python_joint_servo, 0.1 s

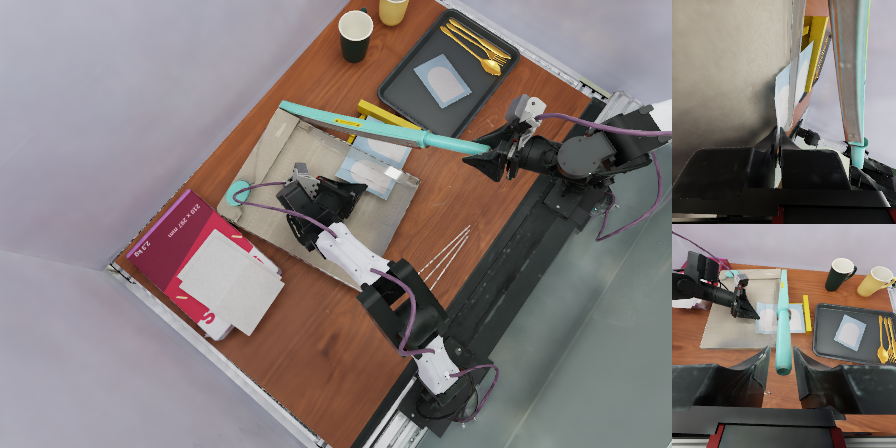R joints 62 66 57 -21 47 24, 253 -75 252, 92 18 -35, 19 -98 -1, 37. L joints -11 125 82 -15 54 -38, 409 64 62, 13 -85 -51, 9 -50 86, 1. Camera 268 330 954, 14 -18 -97, -78 -62 0
right.servo_j([1.079, 1.151, 0.998, -0.372, 0.817, 0.410])
right.gripper.move(0.037)
left.servo_j([-0.200, 2.187, 1.434, -0.265, 0.942, -0.668])
left.gripper.move(0.001)

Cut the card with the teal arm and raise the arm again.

right.gripper.move(0.036)
left.servo_j([-0.208, 2.187, 1.433, -0.281, 0.949, -0.649])
left.gripper.move(0.000)
